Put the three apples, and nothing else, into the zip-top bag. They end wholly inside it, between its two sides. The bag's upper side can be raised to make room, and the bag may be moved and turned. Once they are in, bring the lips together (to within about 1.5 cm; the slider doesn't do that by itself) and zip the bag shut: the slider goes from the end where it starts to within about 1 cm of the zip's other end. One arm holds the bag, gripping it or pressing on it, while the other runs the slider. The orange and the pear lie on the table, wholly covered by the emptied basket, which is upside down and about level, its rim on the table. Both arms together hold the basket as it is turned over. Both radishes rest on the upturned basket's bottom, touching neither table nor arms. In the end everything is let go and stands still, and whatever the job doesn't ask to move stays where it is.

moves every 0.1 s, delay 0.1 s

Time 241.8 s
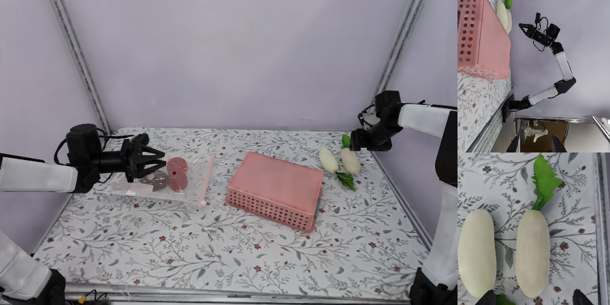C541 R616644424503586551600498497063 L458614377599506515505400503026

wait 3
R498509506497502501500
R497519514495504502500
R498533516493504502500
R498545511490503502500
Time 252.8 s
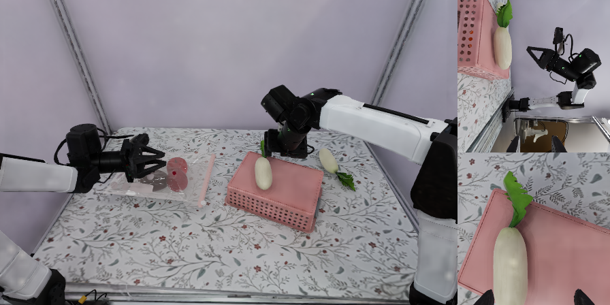C541 R540627395497588548600505497065 L458614377599506515505400503026

R519509521503495501500
R517506523503495502500
R519508524503494502500
R527513526502495501500
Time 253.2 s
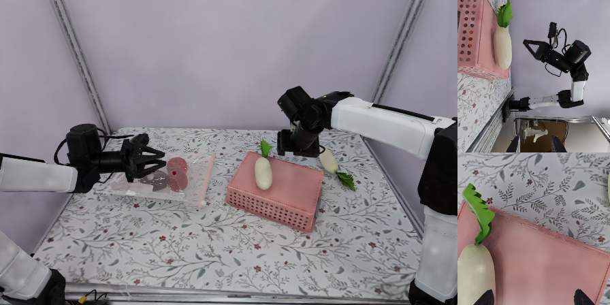C541 R549629400497587548600505498065 L458614377599506515505400503026

R522512522502496501500
R522511523502495501500
R521511523503494501500
R527513526502494500500
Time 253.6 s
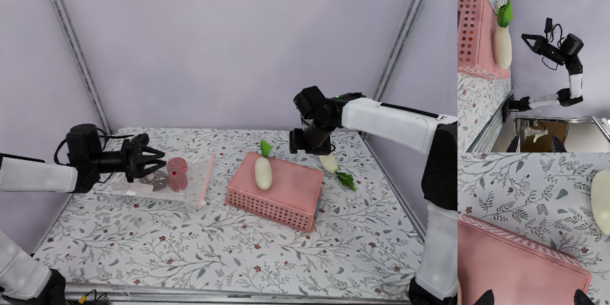C541 R561633406498588548600503498065 L458614377599506515505400503026

R521512522502495501500
R523512523502495500500
R522516523502494500500
R528520526501494500500
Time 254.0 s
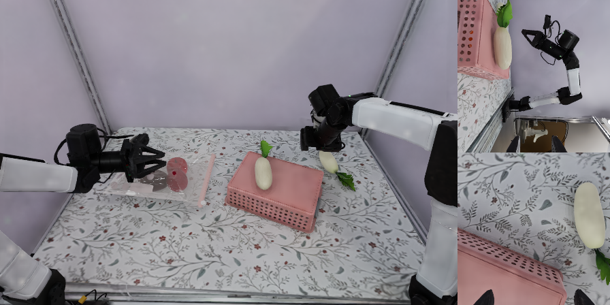C541 R570633411499587550600502499065 L458614377599506515505400503026

R521520522501495500500
R524522524500495500500
R523527525499495499500
R526530527498494499500
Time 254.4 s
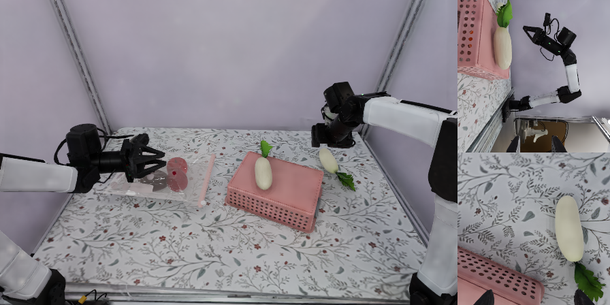C541 R580635416500586550600501499065 L458614377599506515505400503026

R522526525499495500500
R520519525501495500500
R513511525503495501500
R510509526503495501500
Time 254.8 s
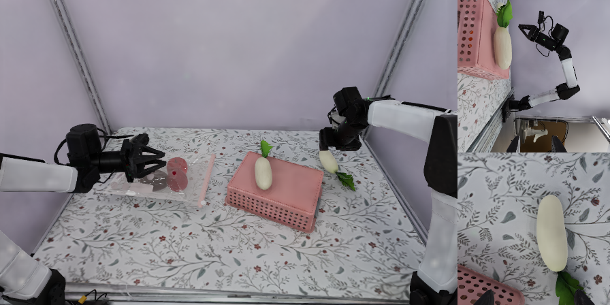C541 R587639418501588548600500499065 L458614377599506515505400503026

R510511525503495501500
R510513522502496501500
R507514519501496501500
R505512518501496501500
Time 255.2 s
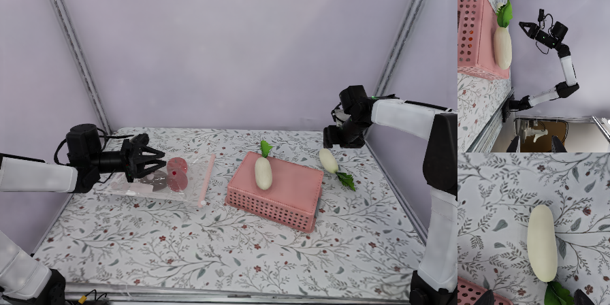C541 R592640422501587549600499500065 L458614377599506515505400503026

R504511518502496501500
R504512517501497501500
R505513517501497501500
R503513517501497502500
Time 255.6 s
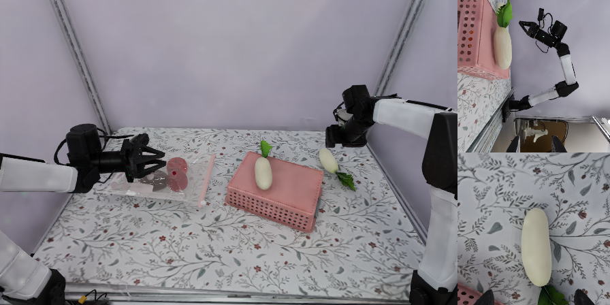C541 R594640423501587550600498501065 L458614377599506515505400503026

R501513514501497502500
R499511513501497502500
R497510513502497502500
R497510513502497502500
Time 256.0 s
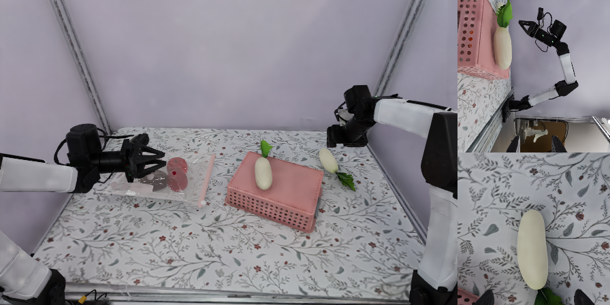C541 R595640424501587549600498501065 L458614377599506515505400503026

R497510513502497502500
R498509511
R499506508
R499501505
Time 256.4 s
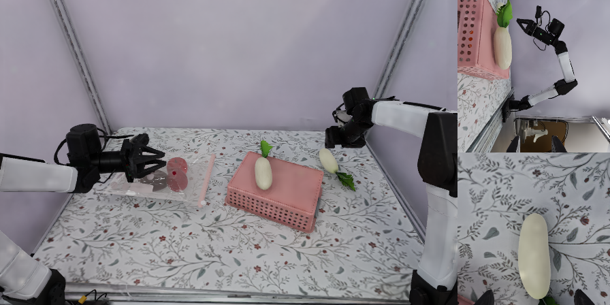C541 R594644426499587549600500503065 L458614377599506515505400503026

R499497503
R500497501
hold
hold
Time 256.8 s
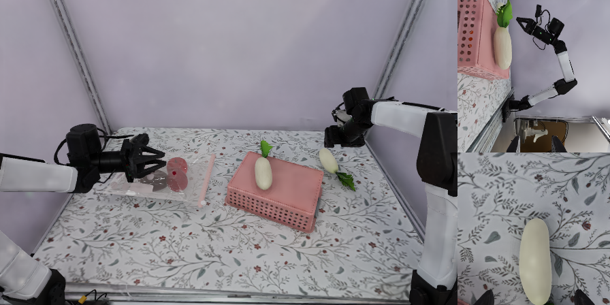C541 R594643427498586551600500504065 L458614377599506515505400503026

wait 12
R500512501497499500500
R501525503494498499500
R501538506492499499500
R501549508490499499500
R500551508490499499500
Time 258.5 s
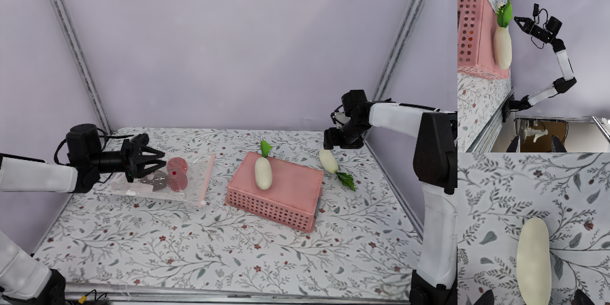C541 R595652429499589545600500504065 L458614377599506515505400503026

R499546508491499499500
R499534508494499500500
R499525507496499500500
R499515504
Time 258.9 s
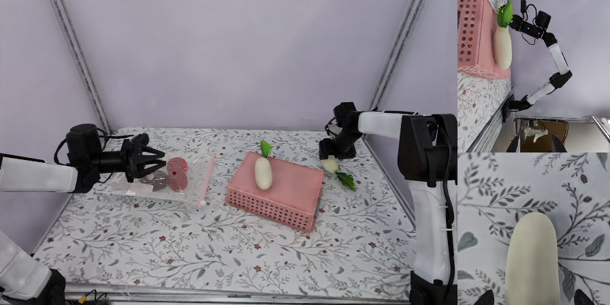C541 R594663430499592539600500504065 L458614377599506515505400503026

R499509504
R499505503499499500495
R499505503499499500495
R499506502499499500490
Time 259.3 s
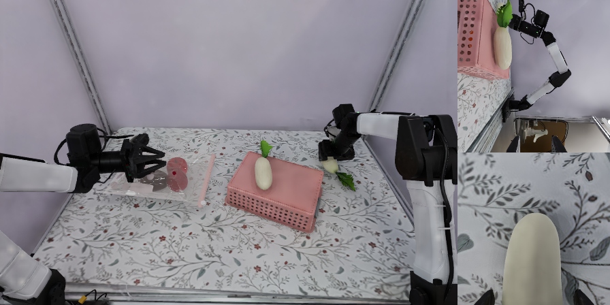C541 R594663430499592540600500504060 L458614377599506515505400503026

R500507502499499500490
R500507501499499500490
R500505500499500500490
R500502500500500500490
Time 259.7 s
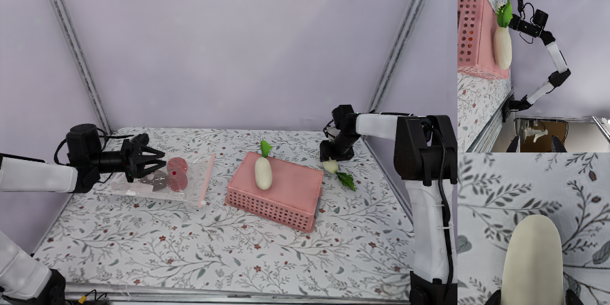C541 R594664431498592539600500505047 L458614377599506515505400503026

R500499501500500500490
R500499500500500500490
R500499500500500500490
R500500500500500500495
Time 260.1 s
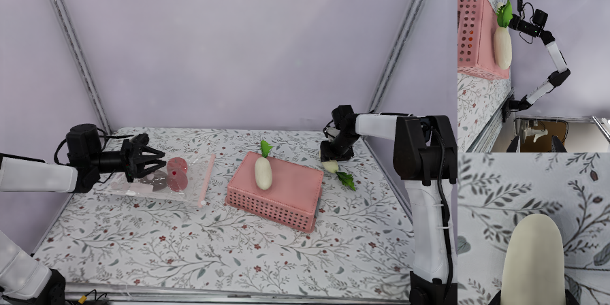C541 R594664431498592539600500505045 L458614377599506515505400503026

R500500500500500500495
R500480500504500500495
R500461500508500500505
R500443500512500500500
R500425500516500500500
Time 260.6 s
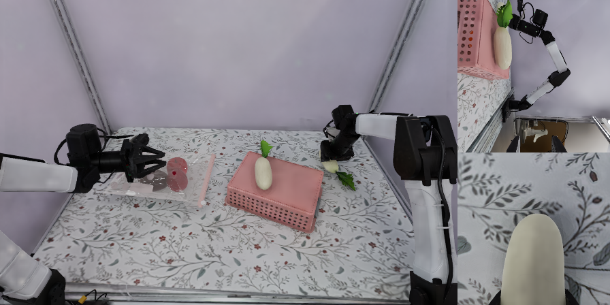C541 R594659431498591542600500505045 L458614377599506515505400503026

R499415501519500501500
R498416500519500501500
R487439489512501501500
R476459480506501501500
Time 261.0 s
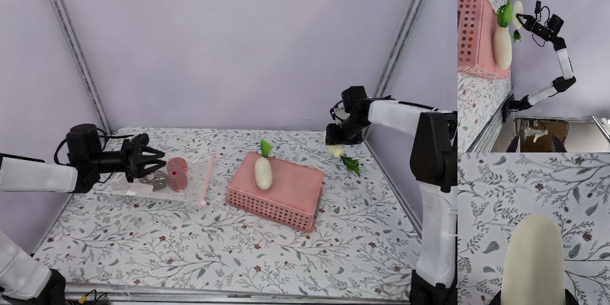C541 R594637431497583556600500505045 L458614377599506515505400503026

R473477476
R466486470499502502500
R464488467498503502500
R465486464497505502500
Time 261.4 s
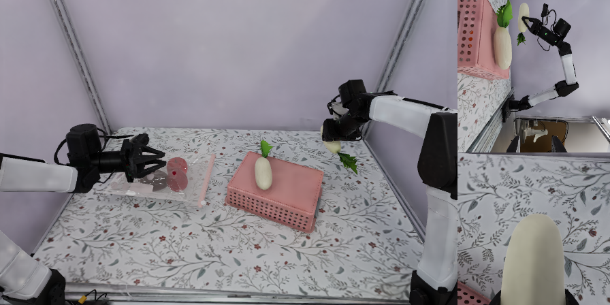C541 R585636425495584554600502507045 L458614377599506515505400503026

R475484473499505501500
R476485472499506501500
R476487470498506501500
R471489465497506501500
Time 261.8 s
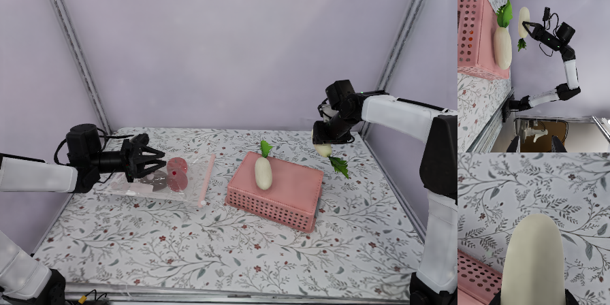C541 R576634418495586551600503505045 L458614377599506515505400503026

R476489471498505501500
R475490470498505501500
R477493469497506500500
R474495466497506500500
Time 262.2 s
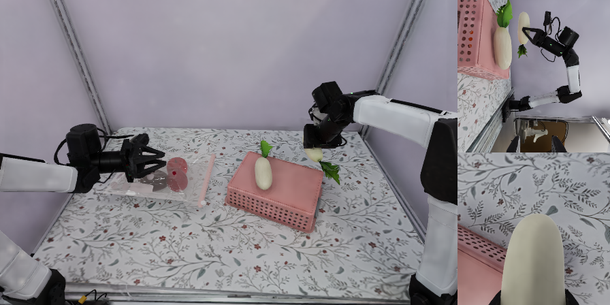C541 R566633410494588547600504504045 L458614377599506515505400503026

R470499463496505498500
R469503462496505498500
R476504467496505497500
R482507471497506496500
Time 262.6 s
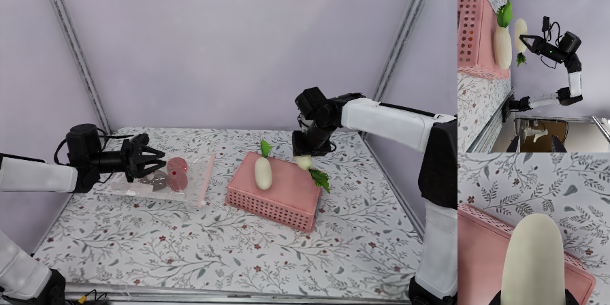C541 R555635402495590543600504504045 L458614377599506515505400503026

R488508476497506496500
R491509480498505496500
R494511482498505496500
R496512484498504495500
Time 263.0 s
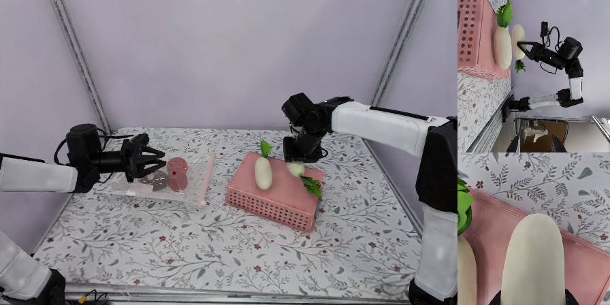C541 R549636396497591541600503502045 L458614377599506515505400503026

R499511487498504495500
R501513490498503496500
R503515493498503496500
R504517494499503496500
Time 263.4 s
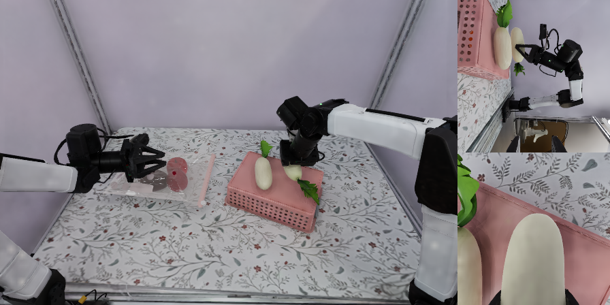C541 R548637395497592540600502502045 L458614377599506515505400503026

R504518495499503496500
R503518495500503497500
R501513498501502498500
R500509499502502498500
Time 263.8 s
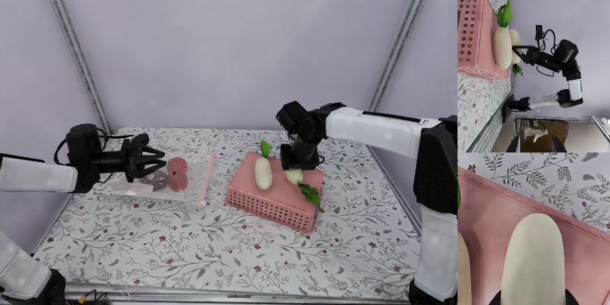C541 R549641393499593537600500501045 L458614377599506515505400503026

R500506500502502498500
R500505499502502498500
R500506499502502498500
R500506499502502498500
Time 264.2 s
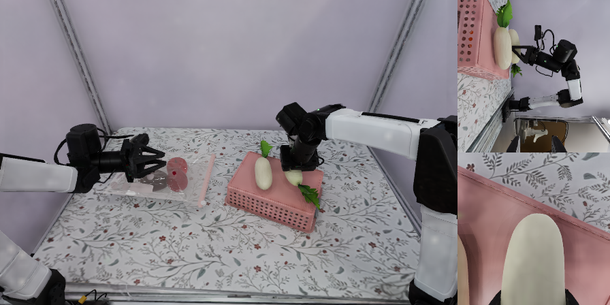C541 R549641394499593538600500501045 L458614377599506515505400503026

R500505499
R500502500
hold
hold
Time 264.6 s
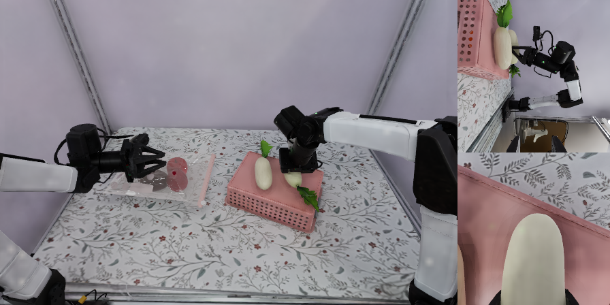C541 R549642394501592539600499499045 L458614377599506515505400503026

hold
hold
hold
R500500499499500500518
